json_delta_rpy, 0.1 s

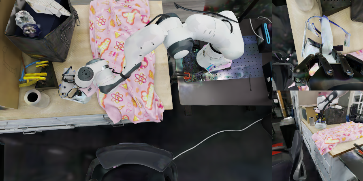R 816 143 337, 31 -10 -95, -18 -98 4, 38. Camera 503 486 1621, -2 -22 -97, -100 7 0

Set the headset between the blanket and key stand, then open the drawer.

{"arm": {"position": {"x": 0.8, "y": -0.2, "z": -6.3}, "rotation": {"roll": 0.0, "pitch": -0.2, "yaw": -0.1}, "grip": 0.00}}
